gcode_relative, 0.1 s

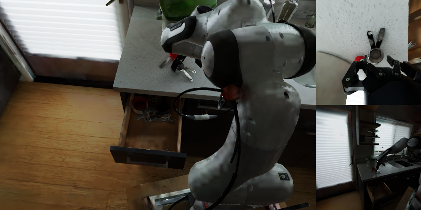R 614 -4 51, 23 16 -96, -71 70 -5, 73. Camera -125 238 881, 54 -11 -84, -19 -98 1

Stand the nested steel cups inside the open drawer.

G91 G1 X1.2 Y0.9 Z-2.3 A0.1 B-0.1 C-0.2 S79.9
